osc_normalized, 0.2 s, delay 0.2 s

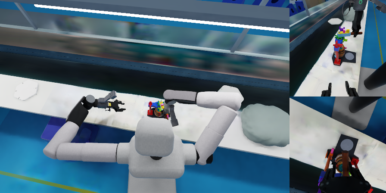R 318 -90 213, 0 0 -100, -25 97 0, 34. L 364 232 243, 18 -74 -64, -97 -23 0, 40. Camera -113 34 1297, 47 3 -88, 2 -100 -2

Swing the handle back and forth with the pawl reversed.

[0.026, -0.009, 0.003, 0.011, 0.007, 0.050, 0.07, 0.000, 0.000, 0.000, 0.000, 0.000, 0.000, -0.14]
